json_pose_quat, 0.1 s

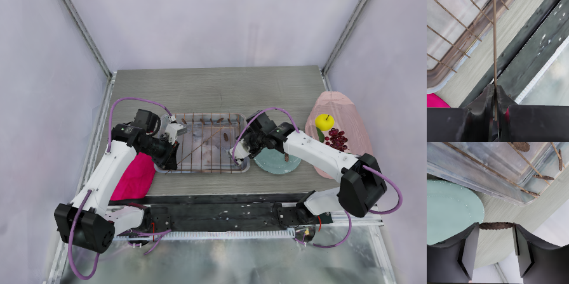R 296 -131 119, 39 29 -87, 68 55 49, 45. L 171 168 172, 6 -59 -81, -71 -60 38, 2. Camera -154 37 941, 47 -1 -88, -5 -100 -1
{"right": {"position": [0.296, -0.131, 0.119], "rotation": [0.118, 0.421, 0.871, 0.223], "gripper": 0.045}, "left": {"position": [0.171, 0.168, 0.172], "rotation": [0.275, 0.882, -0.355, 0.144], "gripper": 0.002}}

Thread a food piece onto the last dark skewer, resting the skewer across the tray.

{"right": {"position": [0.320, -0.104, 0.139], "rotation": [0.180, 0.402, 0.838, 0.321], "gripper": 0.043}, "left": {"rotation": [0.275, 0.882, -0.355, 0.145], "gripper": 0.000}}
